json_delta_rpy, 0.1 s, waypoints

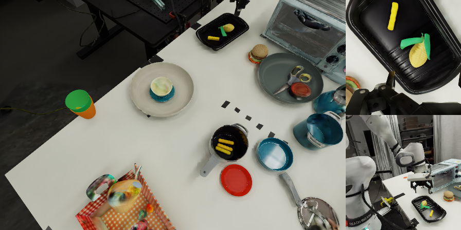R 389 11 115, 2 0 -100, -70 72 -2, 88. Camera 699 -755 654, -29 34 -89, 76 65 0

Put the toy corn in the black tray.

{"arm": {"position": {"x": -2.7, "y": -0.2, "z": 1.9}, "rotation": {"roll": 0.4, "pitch": 1.2, "yaw": -1.1}}}
